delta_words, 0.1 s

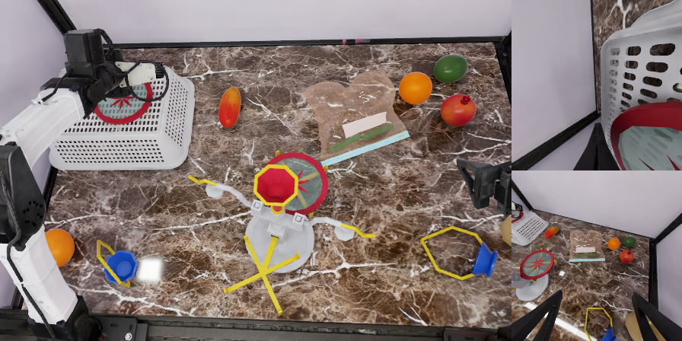R 316 557 261, -24 58 78, 96 0 29, 95. L -361 722 603, 1 64 77, -2 77 -64, 0. Camera 850, -7 91 41, 100 7 0

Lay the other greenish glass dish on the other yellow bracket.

R right 0 tipaway 0 open 1 L right 1 down 21 near 18 tipnear 2
